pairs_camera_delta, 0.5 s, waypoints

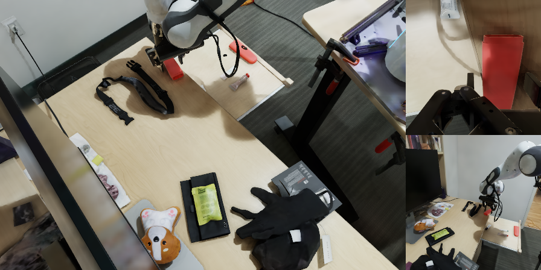R -104 -232 1032, 1 45 89, -90 40 -19, 62. Camera 832, 0 -45 -89

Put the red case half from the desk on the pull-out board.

position x=+2 y=-1 z=-2 rotation rx=-0.1 ry=+0.6 rz=+0.6 grip=-40
